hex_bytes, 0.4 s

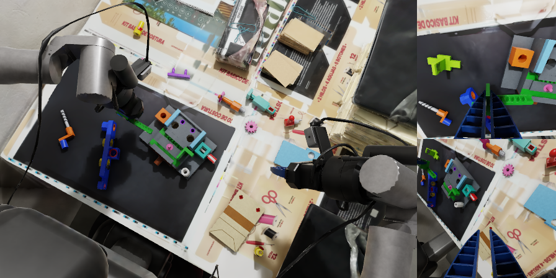R 168 783 94, -53 82 22, 85 51 12, 16. L -220 867 274, 1 100 1, 86 0 -51, 6. Camera 971, 0 98 22, 100 0 0

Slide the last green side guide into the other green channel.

800800800800800800DB27D386C9097F17FD969FFF
